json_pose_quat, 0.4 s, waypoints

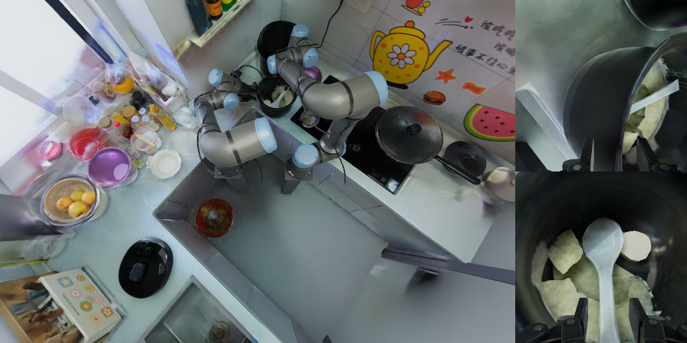R 444 -103 151, -23 19 -96, 65 76 -1, 40. L 377 47 152, 24 -60 -77, 29 -71 64, 40. Camera -352 -19 1207, 26 4 -97, 4 -100 -3
{"right": {"position": [0.444, -0.103, 0.151], "rotation": [0.142, -0.343, -0.927, -0.049], "gripper": 0.040}, "left": {"position": [0.377, 0.047, 0.152], "rotation": [0.336, 0.922, 0.182, 0.063], "gripper": 0.040}}

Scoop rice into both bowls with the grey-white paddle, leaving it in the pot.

{"right": {"position": [0.442, -0.102, 0.237], "rotation": [0.024, -0.323, -0.946, -0.009]}, "left": {"position": [0.365, 0.077, 0.191], "rotation": [0.336, 0.922, 0.182, 0.064]}}
